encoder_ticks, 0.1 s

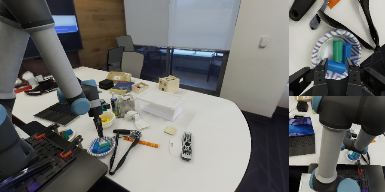R joints -200 -59 139 -164 -112 12, 351 -82 89, -22 -31 -92, -47 -80 38, 37. Camera -52 -639 641, 75 48 -45, 52 -85 -4
-227,1380,3634,178,777,2184,37

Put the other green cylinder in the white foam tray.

-229,1384,3635,175,776,2184,37
